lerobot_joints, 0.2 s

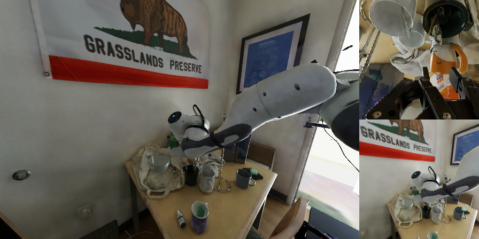R joints 48 41 -36 -88 -20 121 90, 708 105 231, 20 -59 -78, 89 44 -10, 37. Camera 259 574 591, 77 -60 -22, -61 -79 2
{"j1.pos": 47.6, "j2.pos": 41.1, "j3.pos": -36.1, "j4.pos": -87.6, "j5.pos": -19.5, "j6.pos": 121.3, "j7.pos": 89.9, "grip.pos": 43}

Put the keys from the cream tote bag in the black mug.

{"j1.pos": 44.1, "j2.pos": 34.6, "j3.pos": -33.5, "j4.pos": -89.0, "j5.pos": -14.1, "j6.pos": 119.9, "j7.pos": 84.0, "grip.pos": 42}
